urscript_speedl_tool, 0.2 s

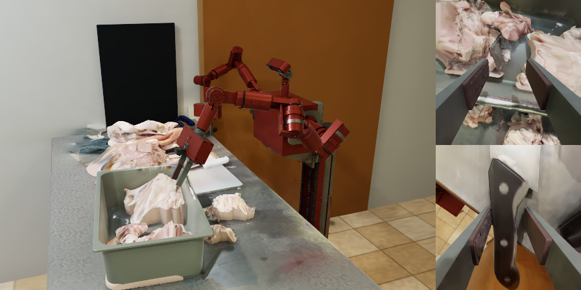R -57 768 2312, 2 100 -7, -86 5 51, 35. L -134 580 1259, -43 89 -16, -41 -4 91, 42. Camera 780, 0 34 94, 100 0 0

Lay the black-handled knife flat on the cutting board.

speedl(in_tool([0.055, -0.078, -0.026, 0.09, 0.01, 0.00]), a=5) # right
rq_move(255) # right
speedl(in_tool([0.000, 0.000, 0.000, 0.00, 0.00, 0.00]), a=5) # left
rq_move(145) # left
